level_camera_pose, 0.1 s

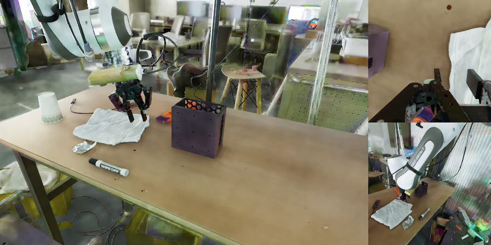R -139 324 663, 21 98 -3, -97 21 15, 40. Camera 388, 1 45 89, 100 -2 0
R465581416521598497403521515040

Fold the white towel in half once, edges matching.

R465586416520598497403520514040
